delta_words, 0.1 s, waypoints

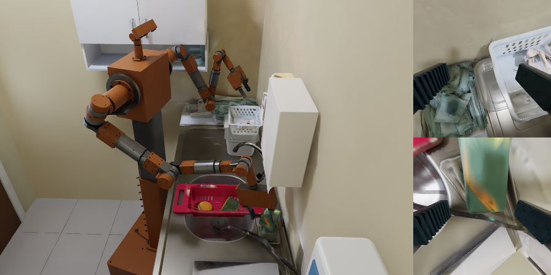R 243 1054 930, 30 93 -19, 80 -36 -49, 88. L 247 878 1778, 55 81 -19, -34 0 -94, 88. Camera 1306, 0 56 83, 100 0 0

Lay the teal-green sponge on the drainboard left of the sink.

R left 1 down 1 tipaway 0 open 1 L down 1 tipaway 0
